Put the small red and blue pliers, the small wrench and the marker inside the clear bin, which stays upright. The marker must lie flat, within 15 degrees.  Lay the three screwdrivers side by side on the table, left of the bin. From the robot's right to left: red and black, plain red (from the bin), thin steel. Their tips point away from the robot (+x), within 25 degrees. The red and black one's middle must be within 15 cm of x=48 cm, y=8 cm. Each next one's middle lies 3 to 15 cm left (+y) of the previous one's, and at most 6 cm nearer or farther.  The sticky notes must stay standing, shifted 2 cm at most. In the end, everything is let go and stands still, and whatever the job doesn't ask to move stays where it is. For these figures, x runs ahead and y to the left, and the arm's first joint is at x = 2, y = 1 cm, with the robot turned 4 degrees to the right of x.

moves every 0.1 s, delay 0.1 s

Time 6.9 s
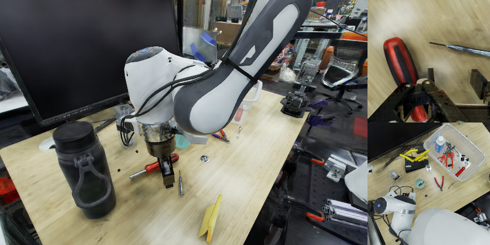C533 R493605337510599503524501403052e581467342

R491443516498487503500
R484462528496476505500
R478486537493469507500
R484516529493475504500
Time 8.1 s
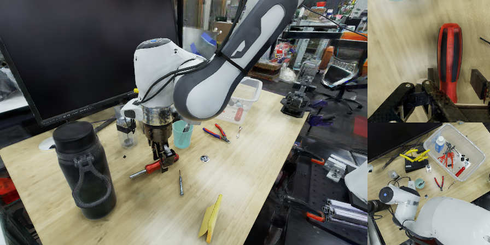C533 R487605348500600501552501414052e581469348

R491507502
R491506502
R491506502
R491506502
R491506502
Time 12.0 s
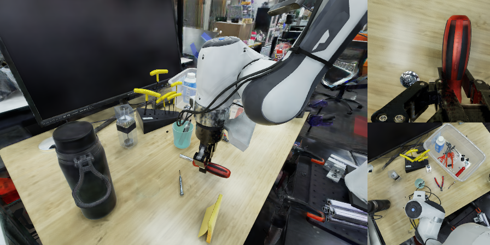C533 R522603344503600500450501413027e599452338

R489512499500502503490
R489509499
R489508500
R489506500
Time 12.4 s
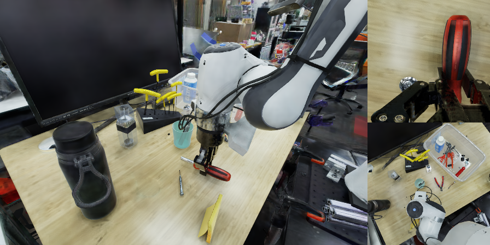C533 R522605344502600500449501414027e597453339

R489506501
R489505500
R489505500
R490505500
R492504500
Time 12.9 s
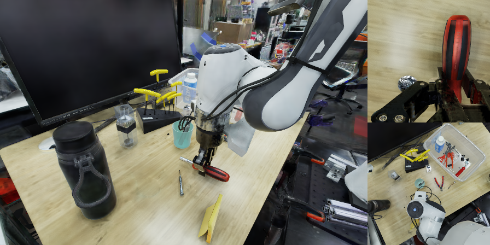C533 R520606344500600500449500414027e596454339

R494503501
R496501501
hold
hold
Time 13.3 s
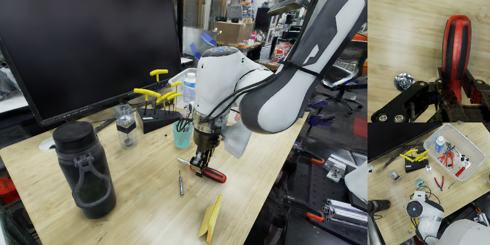C533 R519607344500600500449500414027e595455339

hold
R502499500
R502499500
R502499500
R502499500
R502499500
R502499500
R502499500
R502499500500500499515
R502499500500500499515
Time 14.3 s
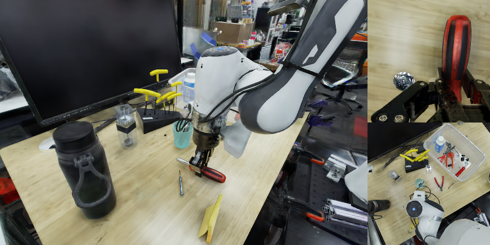C533 R519607344500600500449500414027e595455339

R502499500500500499515
R502499500500500499508
R502489500
R502480500
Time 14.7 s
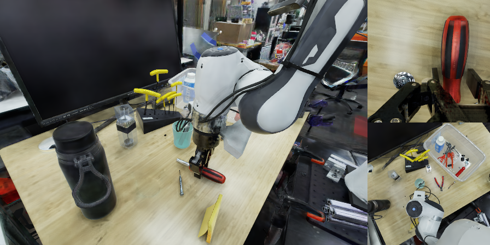C533 R519606344500600500449500414042e596454339

R498463501500505500500
R494449501499510500500
R484455500499525500500
R474466500498538500500
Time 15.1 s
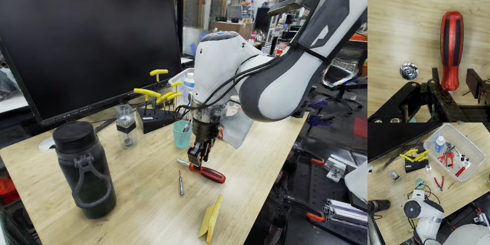C533 R515594346499600502437501423042e601451337

R470483493498546500500
R469497486497550499500
R472505480497548499500
R474509476497544499500
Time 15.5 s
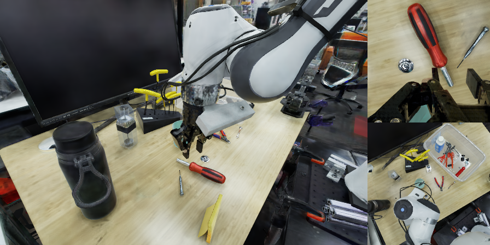C533 R509589344498600502410500456042e602450335

R479510478497537498500
R482510480497531498500
R487509487497520498500
R491508492497511499500
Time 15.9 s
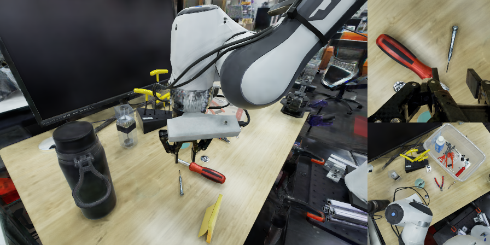C533 R504590338499600502401499488042e598452333

R494507496497506499500
R496506498498503499500
R496506497498502499500
R496506496498502499500
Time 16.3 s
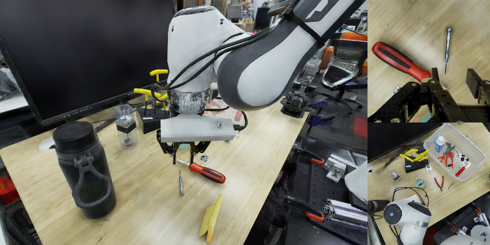C533 R504590339499600502400499491042e597453333

R496506496
R497504498
R498502499
hold
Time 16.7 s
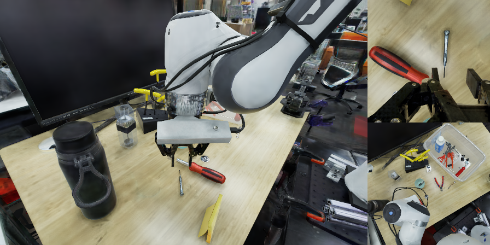C533 R502592337500600500400500493042e596453333

hold
hold
hold
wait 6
R502506497500499500481
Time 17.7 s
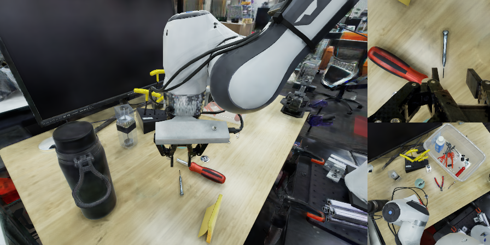C533 R502592337500600500400500493042e595454333

R503513493500499500481
R504525488500499500485
R504536484500499500495
R501540487
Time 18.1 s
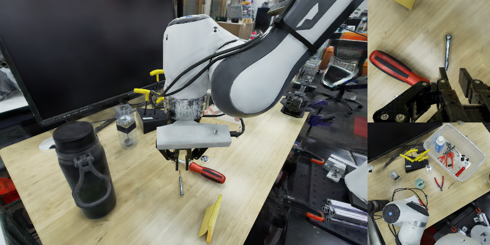C533 R504595335502600500400502491023e593455332

R499540491
R497531497
R495523500501502503500
R494515501501502503500
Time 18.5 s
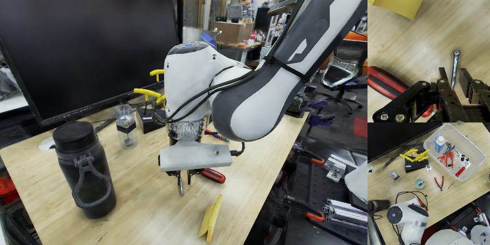C533 R505605332503600499401503490023e589458332

R493510501501502503500
R493508500501502503500
R493507500501502503500
R493507500501502503500
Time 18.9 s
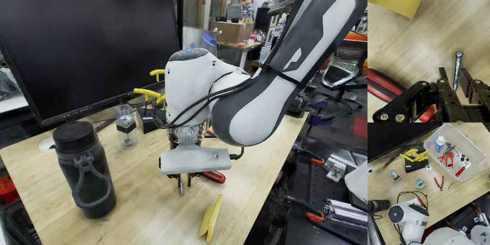C533 R505606332503600499400503490023e588459332

R493507500501502503500
R493506500501502503500
R493506500501502503500
R493505500501502503500
R495505500
R497504500
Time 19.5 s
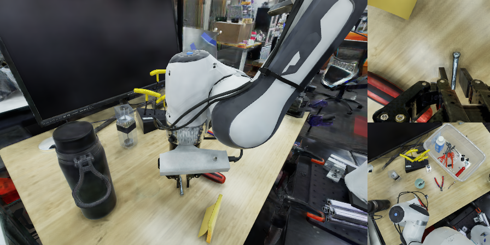C533 R504607332501600499400501492023e587460332

R498502500
hold
hold
hold
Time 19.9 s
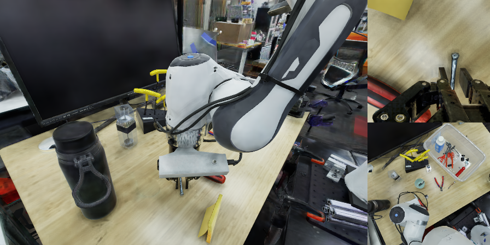C533 R503608332500600500400500492023e586461332

hold
hold
hold
R501499500500500499477
R501499500500500499477
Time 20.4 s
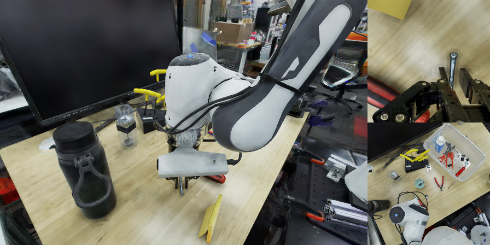C533 R503608332500600500400500492020e586461332

R501499500500500499480
R501499500500500499490
R502494500500500499493
R502488500500500499493
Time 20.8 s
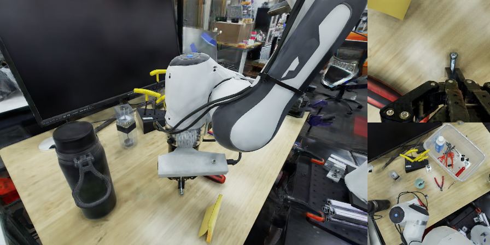C533 R503608332500600500400500492007e586460332

R503484497500492499493
R504481493500485499493
R507483486500470499493
R509485482500459499493
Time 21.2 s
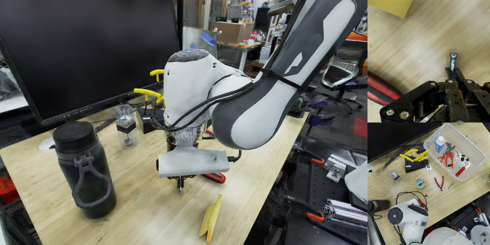C533 R502605331499600501402500481007e587460332

R511489479499451499493
R513492480499448499493
R515494483499450498493
R515495485500454499493
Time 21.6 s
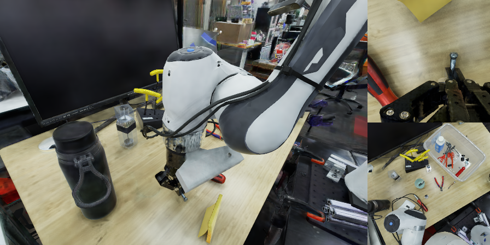C533 R503604323499600500423500436007e588459332

R513499490500464499493
R511503494500473499493
R509505498499483499493
R507508500499490499493
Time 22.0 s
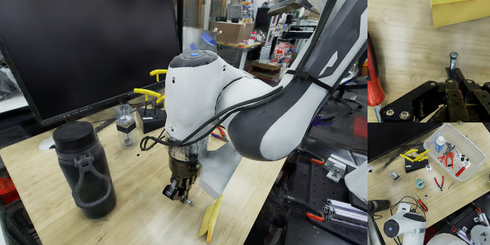C533 R505605320500600501445501417007e588459332

R505508501499494500493
R504508501499496500493
R503505501498497500493
R501503501498498501493
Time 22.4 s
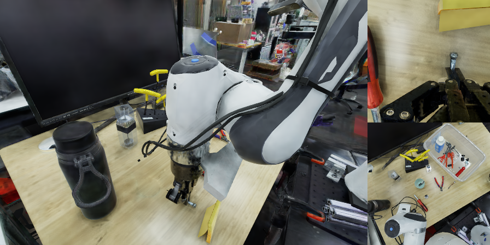C533 R506607320501600501447502415007e588460333

R500501501498498501493
R500501501498498501493
R500501500498497501493
hold
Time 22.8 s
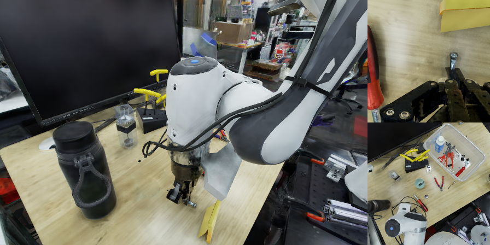C533 R506607320501600501448502415007e587460333

hold
hold
R502500499
hold
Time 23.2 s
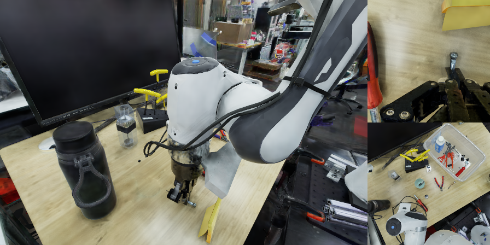C533 R506607320501600500450500414007e587460334

hold
hold
hold
R500499500500501500515
R500499500500501500515
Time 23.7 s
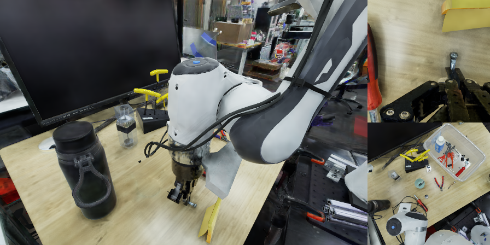C533 R506607320501600500449500414012e587460334

R500498500500501500515
R500499500500500500506
R501487501
R501476501501501500500
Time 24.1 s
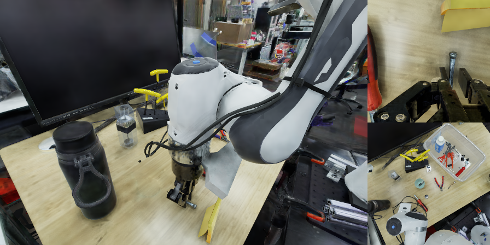C533 R506607320501600499449500414022e588459334

R512464517502509501500
R526457532503518502500
R543461552504528502500
R555466565505535502500
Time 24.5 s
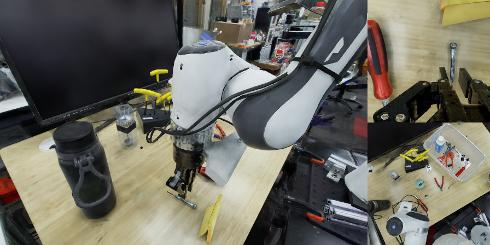C533 R508598326497600500438498421022e595454334

R561475571506540503500
R562482570507542504500
R561488568507543503500
R560491567508542503500
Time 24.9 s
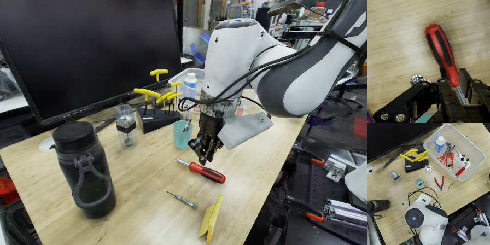C533 R525593348497600507412500453022e608447334

R557493568508542503500
R556495568508542503500
R555496569508542502500
R554497569508542501500
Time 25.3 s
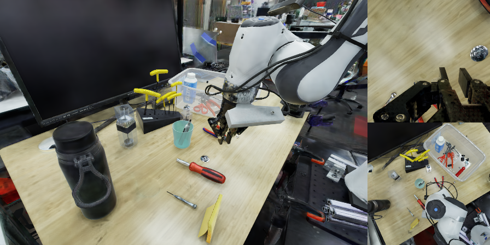C533 R544593372501599515400501499022e617444337

R549497564508539500500
R546497560508537499500
R538497549507531498500
R533497542506526498500
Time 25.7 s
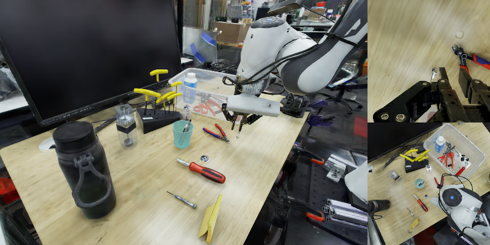C533 R556593388506598519405500531022e621443339

R521496527505517498500
R512496516504510497500
R506496508503505497500
R504496506503503497500
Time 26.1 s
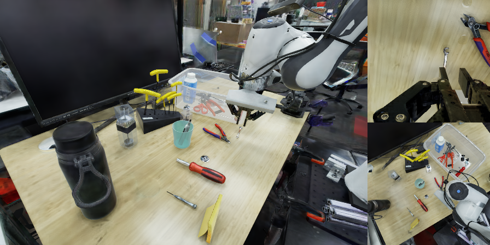C533 R561593393508598519410499543022e621443341

R503496506503502497500
R503496506503502497500
R501496506502501498500
R500497504
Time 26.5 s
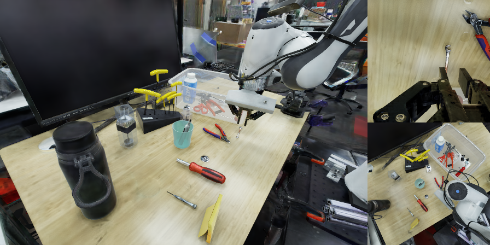C533 R561592394511597521411500545022e622443341

R500498502
hold
hold
hold
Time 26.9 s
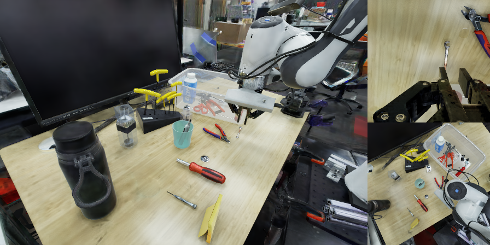C533 R561592395511597522411500545022e622443341

hold
R501508501
R501515502500498500500
R503527505
R502537506499497501500
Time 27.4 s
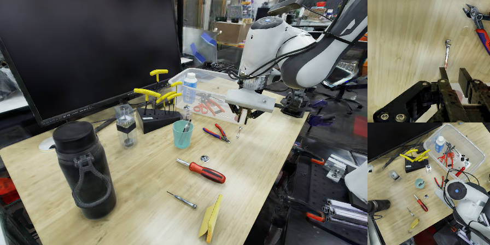C533 R563593396512597523410501544022e620444342

R501542506498497502500
R499542506498498502500
R497534506
R495526505
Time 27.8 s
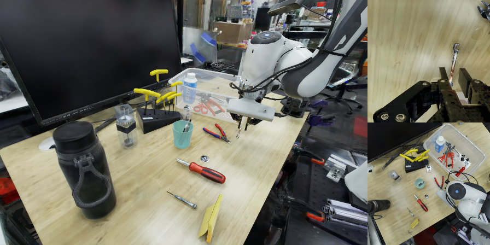C533 R565603397512597522409502542022e614447346

R493518504
R493514503
R494511502
R494511501
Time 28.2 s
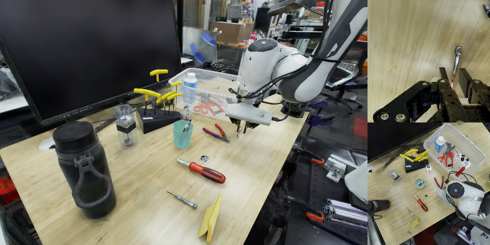C533 R564605398512597523409502542022e611448348

R495511500
R495511500
R495510500
R494509499
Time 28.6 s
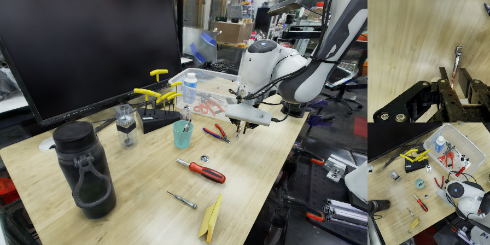C533 R565606398512597523409502542022e610449349

R494508499
R494508499
R496507500
R498506500
